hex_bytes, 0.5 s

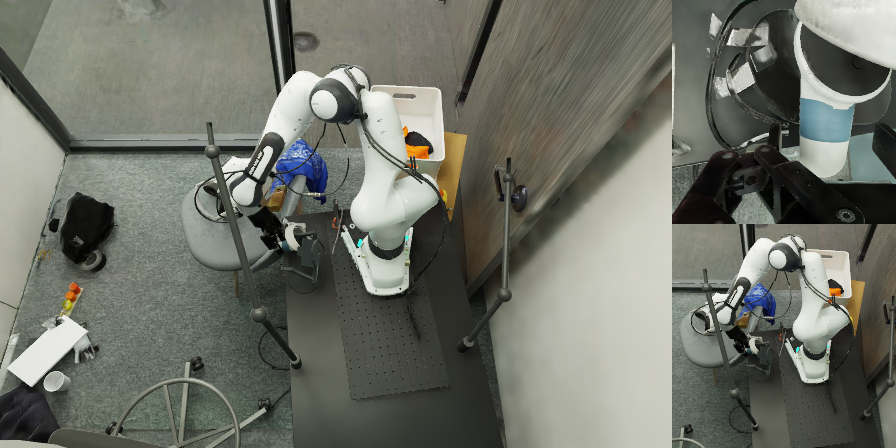R -180 1425 639, 48 73 -48, -5 -52 -85, 66. Camera 1586, 0 89 45, 100 0 0

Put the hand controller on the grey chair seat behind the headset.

7FF8007FA800800800BCD
